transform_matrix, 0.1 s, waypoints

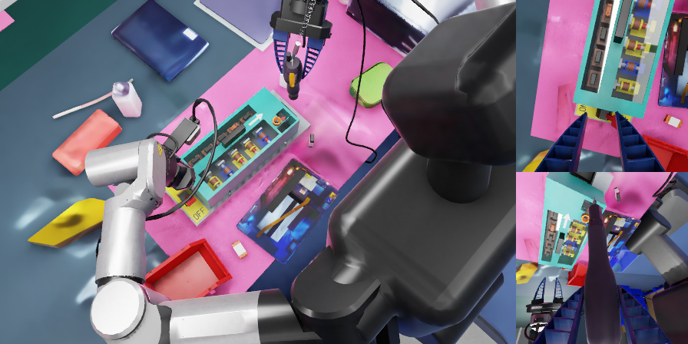R 365 -128 316, -29 46 -84, -90 -42 9, 42. L 426 164 170, 7 -34 -94, -98 -20 0, 36. Camera 62 298 1150, 23 -24 -94, -73 -69 0
right matrix: 0.309 -0.904 -0.294 0.365 -0.782 -0.418 0.462 -0.128 -0.541 0.087 -0.837 0.316; gripper: 0.042
left matrix: 0.194 -0.979 0.066 0.426 -0.918 -0.205 -0.339 0.164 0.345 0.005 -0.938 0.170; gripper: 0.036

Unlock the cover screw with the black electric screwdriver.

right matrix: 0.165 -0.972 -0.169 0.358 -0.840 -0.228 0.492 -0.154 -0.517 0.061 -0.854 0.307; gripper: 0.000
left matrix: 0.202 -0.977 0.066 0.426 -0.920 -0.213 -0.330 0.164 0.336 0.006 -0.942 0.171
